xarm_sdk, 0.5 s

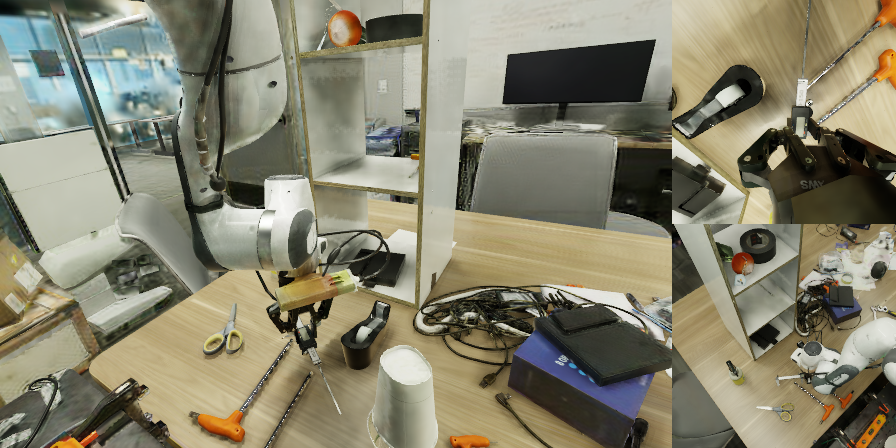R 511 58 66, -1 -1 -100, -84 54 0, 30. Camera 118 -332 563, 74 54 -41, 56 -83 -7
arm.set_servo_cartesian([511.5, 58.1, 65.6, 179.8, -0.5, -122.5])
arm.set_gripper_position(319)

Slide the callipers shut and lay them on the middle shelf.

arm.set_servo_cartesian([527.0, 63.6, 94.0, 179.3, 2.2, -138.6])
arm.set_gripper_position(0)
